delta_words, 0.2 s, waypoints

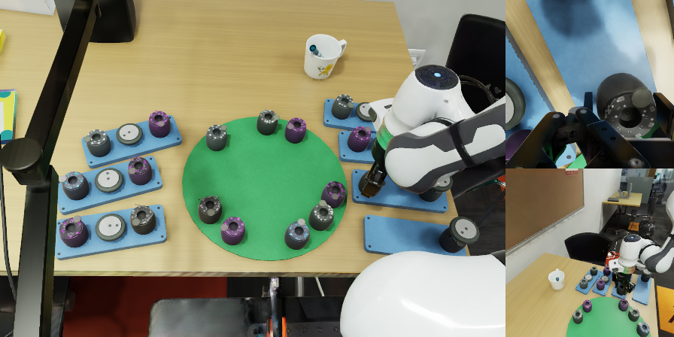R 344 841 511, 0 100 0, -46 0 -89, 61. Camera 877, 7 84 54, 100 -9 0

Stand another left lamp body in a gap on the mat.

R right 1 near 1 tipaway 0 close 40
